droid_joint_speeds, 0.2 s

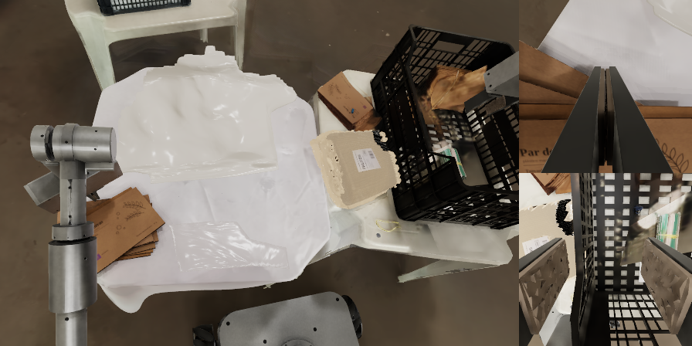R joints 45 37 -45 -97 123 58 56, 487 -378 308, 20 -5 -98, -22 -98 0, 47. L joints 60 104 -107 -92 2 109 -34, 485 515 45, 15 10 -98, 51 -86 -1, 0. Camera 176 295 725, 41 -24 -88, -19 -96 18

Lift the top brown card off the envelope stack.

[0.00, 0.00, 0.00, 0.00, 0.00, 0.00, 0.00, 0.39, 0.00, -0.02, -0.03, 0.20, -0.01, -0.19, 0.02, 1.00]
